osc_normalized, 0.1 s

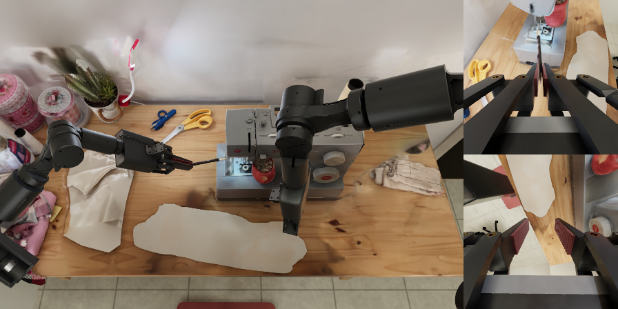R 275 -185 230, -5 -17 -98, 95 -31 0, 49. L 468 108 142, 14 -68 -72, -98 -21 1, 6. Camera 24 -28 1050, 47 0 -88, 1 -100 0

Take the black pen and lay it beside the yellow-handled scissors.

[0.000, 0.000, 0.000, 0.000, 0.000, 0.000, -0.17, -0.005, -0.009, 0.012, -0.004, 0.004, 0.000, 1.00]
